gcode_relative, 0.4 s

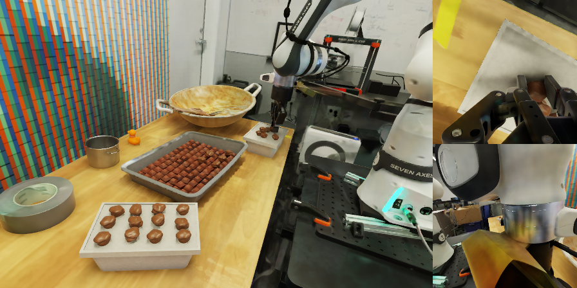R 365 -242 75, -1 0 -100, -46 89 0, 23. Camera 213 680 414, 35 -83 -43, -90 -43 9

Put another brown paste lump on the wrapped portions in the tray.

G91 G1 X0.2 Y0.0 Z41.7 A0.0 B0.0 C0.0 S22.3
